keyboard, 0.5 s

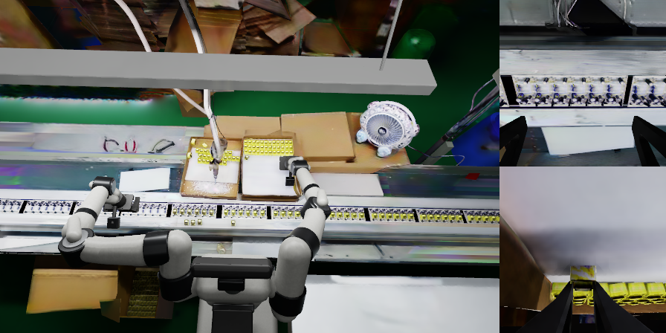R 217 1264 728, -1 80 59, -100 -1 -1, 17. L -497 1169 430, -1 100 0, -100 -1 2, 89. Camera 1288, 2 88 48, 100 -2 0

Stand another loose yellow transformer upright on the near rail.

R> a30 r30 s62 x8
